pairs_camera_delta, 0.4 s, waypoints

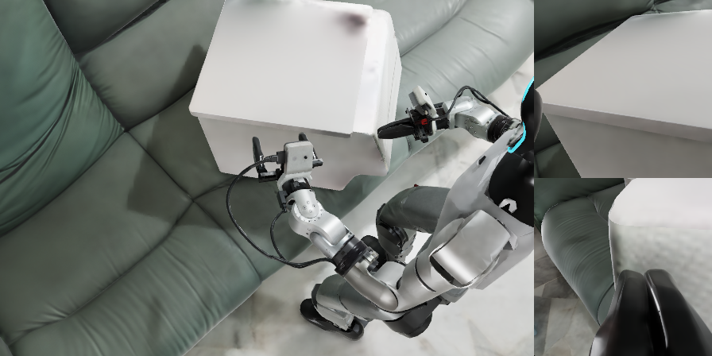R 246 -96 1306, -97 23 7, -13 -75 65, 0. L 24 -72 1166, -25 -81 54, 96 -13 26, 77. Camera 1900, -1 -40 -92

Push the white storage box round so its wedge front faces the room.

R: position x=-15 y=+4 z=-8 rotation rx=-0.3 ry=-2.1 rz=+0.8 | L: position x=+0 y=+0 z=+0 grip=+1
